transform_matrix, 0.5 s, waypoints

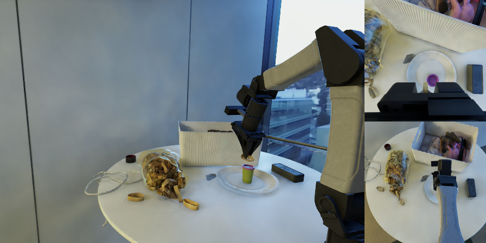R 305 -147 117, 38 -13 -92, -32 -95 1, 9. Camera -42 478 336, 74 -66 -16, -66 -75 3
matrix: 0.869 -0.321 0.377 0.305 -0.292 -0.947 -0.134 -0.147 0.400 0.007 -0.917 0.117; gripper: 0.009

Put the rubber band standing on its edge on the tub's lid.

matrix: 0.876 -0.248 0.414 0.311 -0.224 -0.969 -0.106 -0.179 0.428 0.000 -0.904 0.092; gripper: 0.000
